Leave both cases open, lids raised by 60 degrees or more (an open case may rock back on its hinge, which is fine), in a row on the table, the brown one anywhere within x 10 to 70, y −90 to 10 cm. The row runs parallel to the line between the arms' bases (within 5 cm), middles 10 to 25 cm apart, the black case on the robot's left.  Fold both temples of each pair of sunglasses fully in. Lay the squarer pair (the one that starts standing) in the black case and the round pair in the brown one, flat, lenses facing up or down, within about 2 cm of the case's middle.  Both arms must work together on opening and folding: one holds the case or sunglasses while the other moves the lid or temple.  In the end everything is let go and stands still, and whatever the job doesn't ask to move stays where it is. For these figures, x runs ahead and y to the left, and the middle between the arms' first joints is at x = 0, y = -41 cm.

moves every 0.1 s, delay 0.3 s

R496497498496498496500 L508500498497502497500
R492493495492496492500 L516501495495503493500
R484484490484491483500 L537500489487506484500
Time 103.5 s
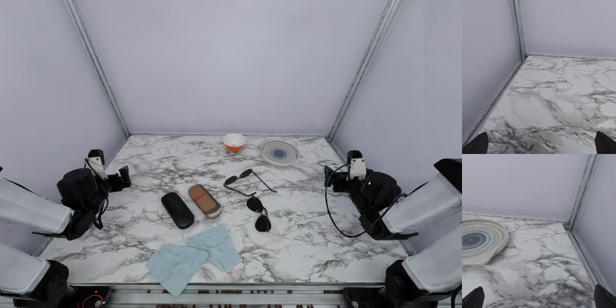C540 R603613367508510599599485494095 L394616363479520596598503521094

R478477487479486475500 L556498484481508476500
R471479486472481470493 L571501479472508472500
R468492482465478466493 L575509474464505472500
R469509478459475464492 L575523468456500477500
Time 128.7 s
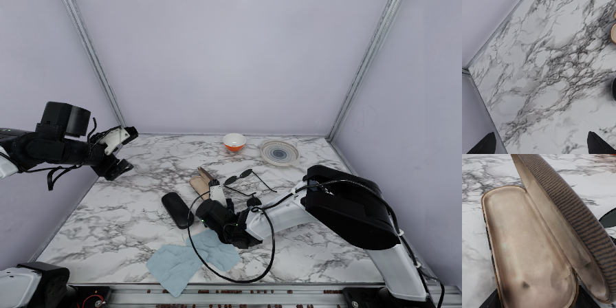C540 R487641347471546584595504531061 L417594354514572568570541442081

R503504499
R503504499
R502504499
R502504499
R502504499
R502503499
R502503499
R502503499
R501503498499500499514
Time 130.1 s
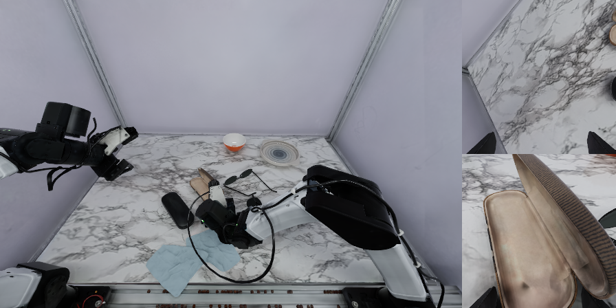C540 R487641347471546584595502531073 L417594354514572568570541442081

R503497491
R506492484
R512486474498499500500
R515480465497497499500
R519472455491489497500
R521464451486483497500
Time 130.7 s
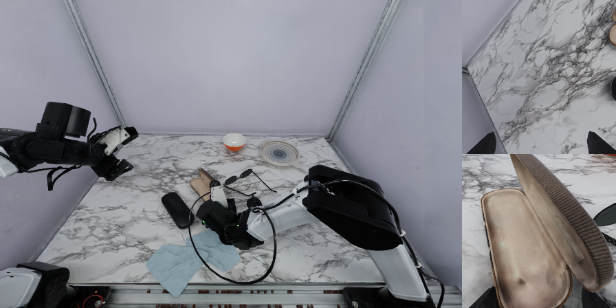C540 R489641345472547584595502531073 L417594354514572568570541442081

R508455455481479497507
R490448461479477498507
R458447471477476498508
R436449479474475496500
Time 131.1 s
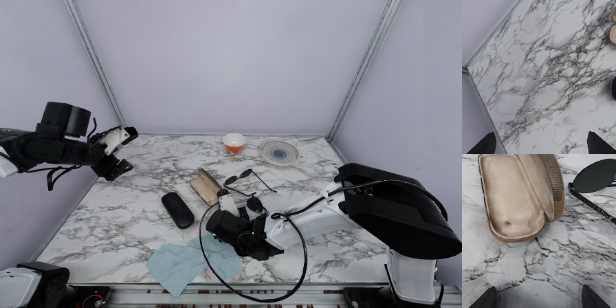C540 R500639332472560575592494539075 L417594354514572568570541442081

R422451490476478498500
R424465496478480496500
R449485498483485494500
R466492498488489495500
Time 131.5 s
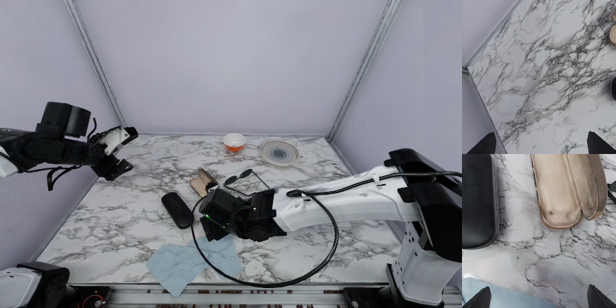C540 R489625324462576553582502557083 L417594354514572568570541442081

R484490496493492498500
R488482498497495503500
R488477502500496506500
R485476505502497508500
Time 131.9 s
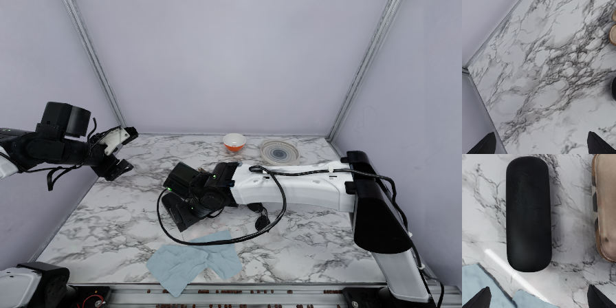C540 R473623324464587533576507565083 L417594354514572568570541442081

R482474507503497510500
R481473509504498511500
R482476509504498510500
R485480507504499508500
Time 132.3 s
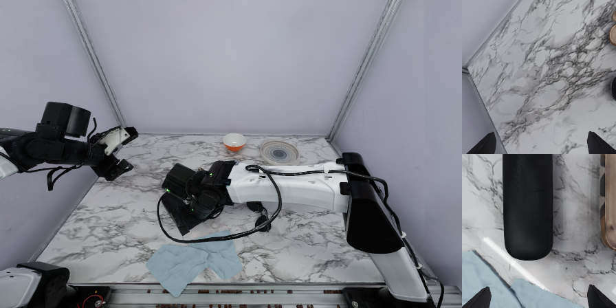C540 R475625322468590528575506566083 L417594354514572568570541442081

R489485504503499506500
R494491501502500504500
R498496500
R501498499
